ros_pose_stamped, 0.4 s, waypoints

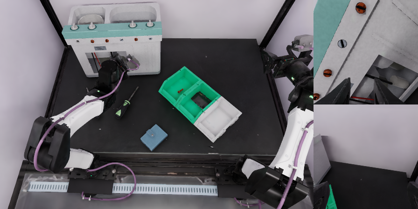R 335 -353 404, 95 26 -19, 26 -96 -1, 86. L 416 210 249, 97 0 -23, -20 -50 -84, 25. Camera -176 22 955, 47 3 -88, 4 -100 -1
right_pose: {position: {x: 0.3351, y: -0.3529, z: 0.4041}, orientation: {x: -0.765, y: -0.099, z: -0.630, w: 0.089}}
right_gripper: {position: 0.0859}
left_pose: {position: {x: 0.4157, y: 0.2101, z: 0.2490}, orientation: {x: -0.679, y: 0.393, z: -0.538, w: 0.308}}
left_gripper: {position: 0.0253}

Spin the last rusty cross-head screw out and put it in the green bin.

right_pose: {position: {x: 0.3350, y: -0.3529, z: 0.4039}, orientation: {x: -0.765, y: -0.099, z: -0.630, w: 0.090}}
right_gripper: {position: 0.0863}
left_pose: {position: {x: 0.4305, y: 0.3162, z: 0.2738}, orientation: {x: -0.573, y: 0.419, z: -0.526, w: 0.468}}
left_gripper: {position: 0.0255}
